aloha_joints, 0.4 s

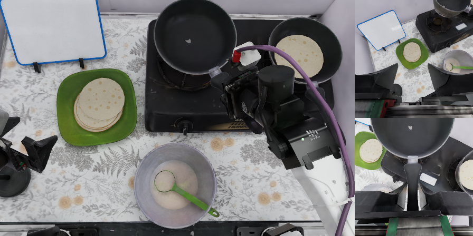R joints 20 83 80 -37 -6 -3, 370 -152 248, 68 35 -64, 45 -89 0, 30. L joints 14 53 65 -44 34 19, 270 283 296, 82 -38 -43, -42 -91 0, 92. Camera 145 -3 852, 26 -3 -96, -1 -100 3
[0.236, 0.922, 1.131, -0.764, 0.600, 0.331, 1.00, 0.351, 1.456, 1.405, -0.648, -0.098, -0.056, 0.33]

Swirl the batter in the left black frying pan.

[0.236, 0.922, 1.131, -0.764, 0.600, 0.331, 1.00, 0.409, 1.460, 1.541, -0.850, -0.012, 0.019, 0.00]
